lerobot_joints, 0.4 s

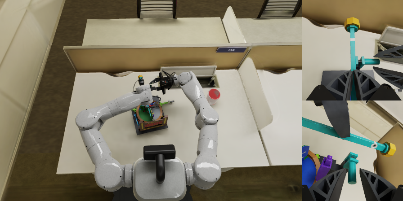R joints -13 -71 9 -33 41 -29 65, 604 6 200, 9 89 -45, 85 17 50, 24. L joints 2 -60 -6 -97 -140 8 81, 560 61 230, 63 3 -77, 19 -97 12, 8. Camera -106 45 1272, 48 -3 -87, -4 -100 1
{"right_j1.pos": -12.5, "right_j2.pos": -71.0, "right_j3.pos": 8.6, "right_j4.pos": -33.4, "right_j5.pos": 40.7, "right_j6.pos": -29.1, "right_j7.pos": 65.3, "right_grip.pos": 26, "left_j1.pos": 1.6, "left_j2.pos": -60.1, "left_j3.pos": -5.7, "left_j4.pos": -97.1, "left_j5.pos": -140.2, "left_j6.pos": 7.9, "left_j7.pos": 80.6, "left_grip.pos": 9}

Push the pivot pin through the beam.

{"right_j1.pos": -12.8, "right_j2.pos": -72.4, "right_j3.pos": 8.3, "right_j4.pos": -32.2, "right_j5.pos": 40.3, "right_j6.pos": -29.3, "right_j7.pos": 64.5, "right_grip.pos": 22, "left_j1.pos": 1.6, "left_j2.pos": -60.1, "left_j3.pos": -5.7, "left_j4.pos": -97.1, "left_j5.pos": -140.2, "left_j6.pos": 7.9, "left_j7.pos": 80.6, "left_grip.pos": 0}
